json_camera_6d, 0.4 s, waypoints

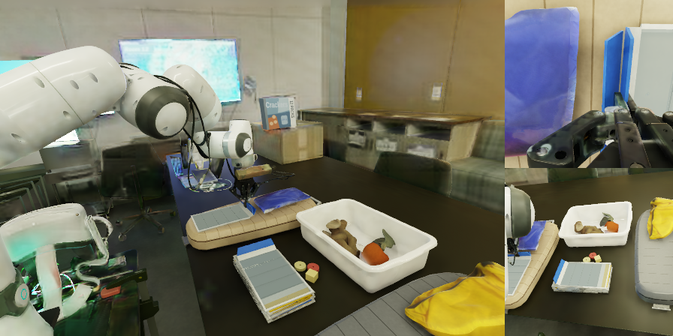R -26 150 1031, 7 95 29, -91 18 -37, 4. Camera 546, -7 -95 -29
{"arm": {"position": [-0.026, 0.150, 1.031], "rotation": [0.404, 0.240, -0.883, -0.912, 0.179, -0.369], "gripper": 0.004}}

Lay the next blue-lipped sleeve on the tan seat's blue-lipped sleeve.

{"arm": {"position": [-0.029, 0.146, 1.028], "rotation": [0.405, 0.240, -0.882, -0.912, 0.179, -0.370], "gripper": 0.024}}
